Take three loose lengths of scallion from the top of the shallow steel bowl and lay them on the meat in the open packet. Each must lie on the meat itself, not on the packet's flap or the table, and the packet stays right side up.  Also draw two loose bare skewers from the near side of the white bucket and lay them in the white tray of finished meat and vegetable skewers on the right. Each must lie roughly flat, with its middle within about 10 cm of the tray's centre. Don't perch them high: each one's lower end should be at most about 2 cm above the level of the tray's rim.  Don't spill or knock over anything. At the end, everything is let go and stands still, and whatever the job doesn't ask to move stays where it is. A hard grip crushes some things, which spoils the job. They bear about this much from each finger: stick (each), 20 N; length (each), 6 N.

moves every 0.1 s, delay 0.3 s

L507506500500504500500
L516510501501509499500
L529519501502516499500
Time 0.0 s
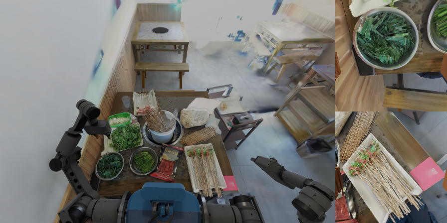C550 R622684317499583556576538446069 L402701362499600497600501495068

L539527501502522498500
L544532501502525498500
L547535501503527498500
L548535501503528498500
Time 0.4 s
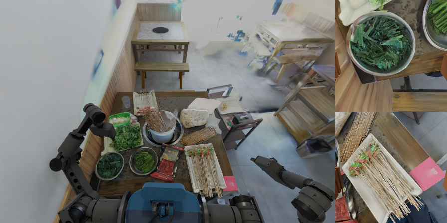C550 R622684317499583556576538446069 L410707362500600498597500477068

L548536501502527498500
L548537501502526498500
L547537501502525499500
L543539501502520499500
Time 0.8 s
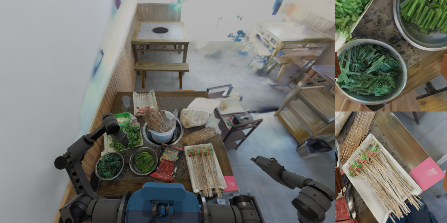C550 R622684317499583556576538446069 L430723362503600501579499439068

L541543500502515499500
L534542499501510499500
L528539500500506499500
L519528499500503500500
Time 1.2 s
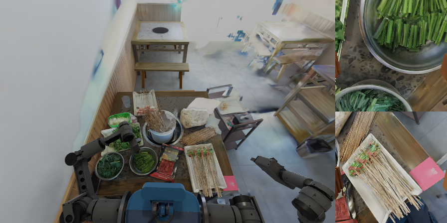C550 R622685317499583556576538446069 L449741362505600503555500416068

L512518498
L506508500
L503501500
L502499500
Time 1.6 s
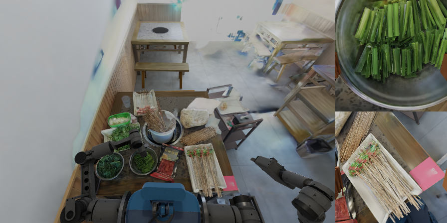C550 R622685317499583556576538446069 L459755362505600503547500412068

L502499500
L502498500
L502498500
hold
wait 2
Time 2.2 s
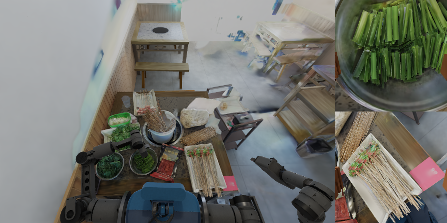C550 R622685317499583556576538446069 L459757362505600503547500412068

L502511501501499502488
L504522501502499504488
L506536500504499506472
L508547501505498508475
L507537500504499506482
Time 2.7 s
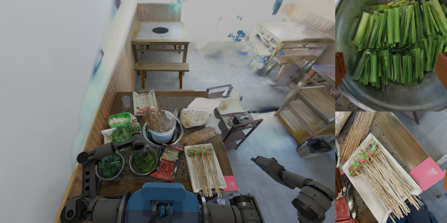C550 R622685317499583556576538446069 L460760362503600505548502412059

L505526499503499504487
L502513500501499503495
L501503499
hold
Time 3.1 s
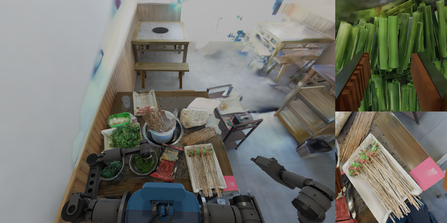C550 R622685317499583556576538446069 L463776362494599511549512414025

hold
hold
L499505501
L498510502
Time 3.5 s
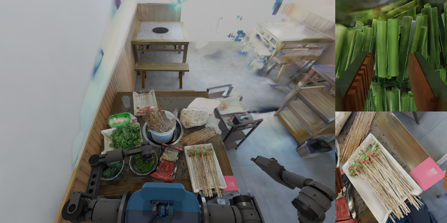C550 R622685317499583556576538446069 L464778362493599511550514414023

L499511502
L499511502
L499506501500501500495
L500501500500501500495
L500500500500500499495
